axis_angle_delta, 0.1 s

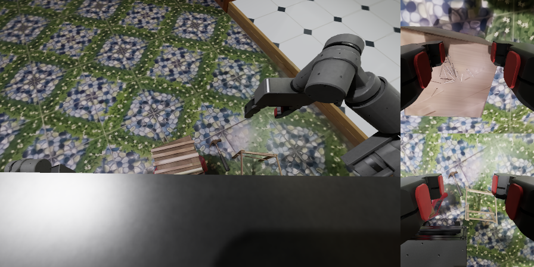R 560 -263 302, 28 0 -96, 0 -100 0, 106. L 255 565 -89, -10 -10 -99, -95 -29 12, 106. Base. Camera 137 -2 984, 43 0 -90, 1 -100 1

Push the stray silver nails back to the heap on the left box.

right position: 0.0 0.0 0.0; gripper: 10.6
left position: 0.0 0.3 0.0; rotation: 0.09 -0.76 0.64 0.3; gripper: 10.5
base: 0.0 0.0 0.0
